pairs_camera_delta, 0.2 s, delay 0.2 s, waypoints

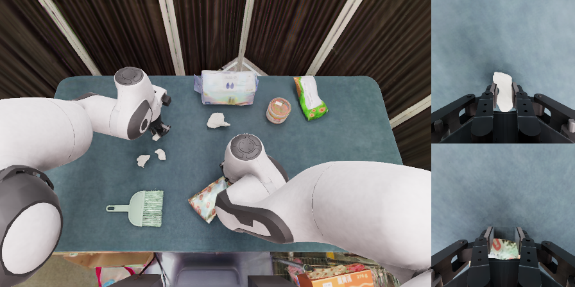R 66 137 809, 0 40 92, 69 66 -29, 32. L -221 -42 875, -2 38 92, 93 34 -12, 20. Camera 833, 1 -38 -93

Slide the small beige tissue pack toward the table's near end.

R: position x=-5 y=-2 z=-1 rotation rx=+1.1 ry=-0.3 rz=+0.4 | L: position x=+3 y=-7 z=+10 rotation rx=+0.4 ry=+1.0 rz=+0.1 grip=-20
